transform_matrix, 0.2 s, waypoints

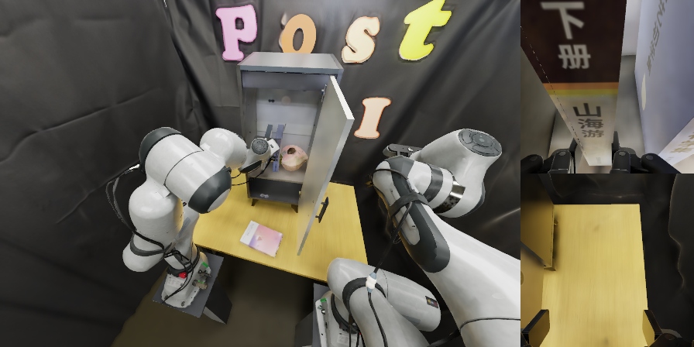R 348 -390 572, 47 0 -88, -1 -100 -1, 89. L 602 129 415, 68 10 -72, 7 -99 -8, 31. Camera -192 -57 1061, 70 19 -69, 25 -97 0
right matrix: 0.880 -0.014 0.474 0.348 -0.018 -1.000 0.004 -0.390 0.474 -0.012 -0.880 0.572; gripper: 0.089
left matrix: 0.727 0.068 0.683 0.602 -0.005 -0.995 0.103 0.129 0.687 -0.078 -0.723 0.415; gripper: 0.031

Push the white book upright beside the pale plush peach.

left matrix: 0.746 0.059 0.664 0.599 0.030 -0.998 0.055 0.125 0.666 -0.021 -0.746 0.414; gripper: 0.000
